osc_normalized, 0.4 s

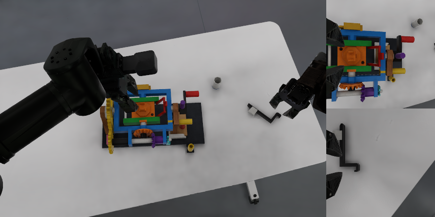R 469 -478 71, 1 1 -100, -77 -63 -2, 29. L 525 -15 232, -4 -30 -95, -99 14 0, 35. Camera 149 -28 1099, 36 -7 -93, -18 -98 0

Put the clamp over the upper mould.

[0.003, 0.002, -0.002, 0.000, 0.000, 0.000, 0.43, 0.000, 0.000, 0.000, 0.000, 0.000, 0.000, 0.24]
